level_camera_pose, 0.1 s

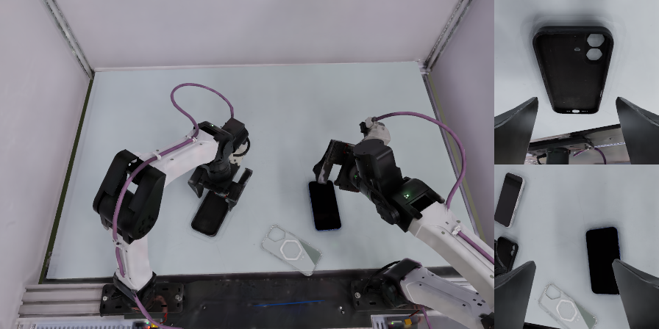R 194 790 419, -22 61 76, 93 35 -2, 88. L -102 922 407, 0 100 0, 91 0 -42, 88. Camera 972, -2 87 48, 100 2 0
R549698355478561576593535498088 L475731352500600500591500458088

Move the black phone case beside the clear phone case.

L474730352501600501591499459088
